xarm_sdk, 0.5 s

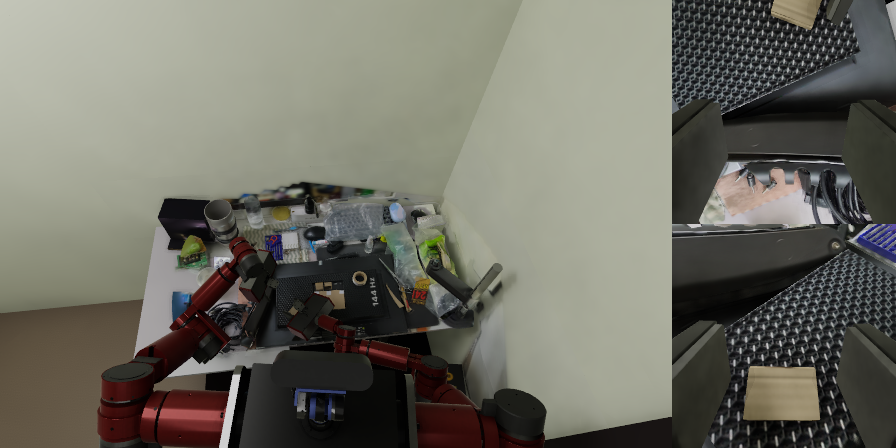R 406 131 91, 45 68 -58, 84 -55 0, 47. L 438 212 158, -6 -20 -98, -97 25 0, 51. Camera -96 -15 1380, 56 1 -83, 5 -100 2
right.set_servo_cartesian([405.7, 130.8, 91.2, 179.9, -54.8, 56.8])
right.set_gripper_position(517)
left.set_servo_cartesian([438.0, 211.8, 157.7, 179.7, -12.0, -104.7])
left.set_gripper_position(555)

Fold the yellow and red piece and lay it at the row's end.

right.set_servo_cartesian([403.6, 127.5, 72.2, 179.9, -54.7, 56.8])
right.set_gripper_position(497)
left.set_servo_cartesian([438.0, 211.5, 157.7, 179.7, -12.0, -104.7])
left.set_gripper_position(545)
